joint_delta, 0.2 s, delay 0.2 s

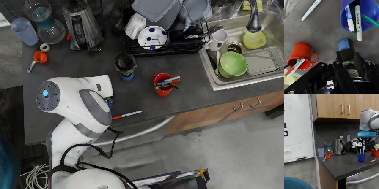R joints -5 -32 21 -157 -21 141 75, 423 49 190, 34 -32 -89, 71 71 1, 28. Camera 99 -11 932, 36 -8 -93, -20 -98 1

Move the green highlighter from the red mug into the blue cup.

R453552366586513437357506
